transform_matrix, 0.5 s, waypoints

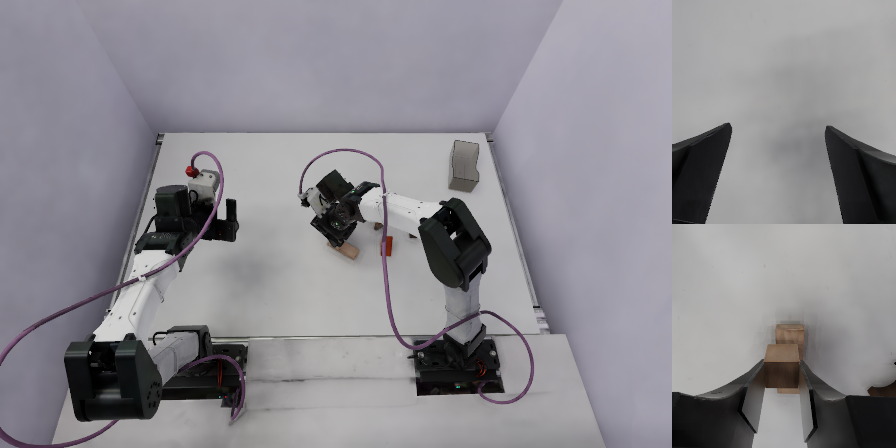R 310 -20 49, 20 32 -93, 83 -56 -1, 30. L 306 277 154, 76 -20 -61, -22 -97 5, 91. Camera -177 15 940, 51 -4 -86, -2 -100 3
right matrix: 0.519 0.830 0.202 0.310 0.766 -0.557 0.321 -0.020 0.379 -0.012 -0.925 0.049; gripper: 0.030
left matrix: 0.606 -0.224 0.763 0.306 -0.102 -0.973 -0.205 0.277 0.789 0.046 -0.613 0.154; gripper: 0.091

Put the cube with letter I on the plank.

right matrix: 0.529 0.821 0.213 0.314 0.760 -0.571 0.310 -0.023 0.376 -0.002 -0.926 0.042; gripper: 0.000
left matrix: 0.605 -0.224 0.764 0.306 -0.102 -0.974 -0.205 0.277 0.790 0.046 -0.612 0.154
